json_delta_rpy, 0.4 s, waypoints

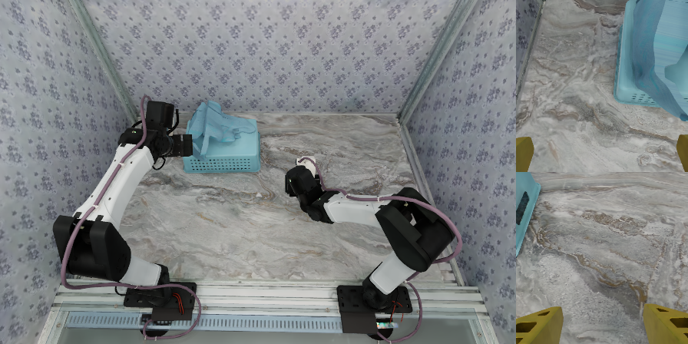R 357 -112 96, 83 3 -56, 4 -100 0, 55. L 375 302 234, 61 20 -77, 16 -98 -13, 93. Camera -180 8 902, 57 2 -82, 2 -100 -1

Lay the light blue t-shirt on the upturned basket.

{"right": {"position": {"x": 0.0, "y": -0.1, "z": 0.1}, "rotation": {"roll": 0.1, "pitch": -0.1, "yaw": 0.0}, "grip": 0.60}, "left": {"position": {"x": -5.4, "y": -5.8, "z": 6.1}, "rotation": {"roll": -1.0, "pitch": -0.5, "yaw": -3.0}}}
